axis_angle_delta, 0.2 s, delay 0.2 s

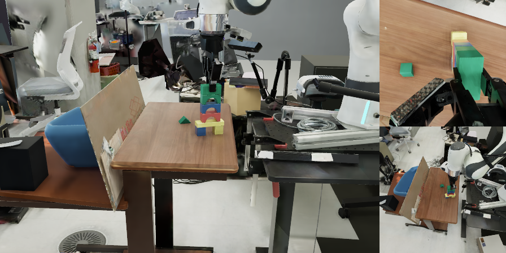R 493 96 157, 0 -1 -100, -32 95 0, 29. Camera 463 1219 428, 8 -94 -34, -100 -9 0

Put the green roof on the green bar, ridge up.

position: 0.2 -0.2 2.8; rotation: 0.45 0.36 0.81 0.1; gripper: 5.5
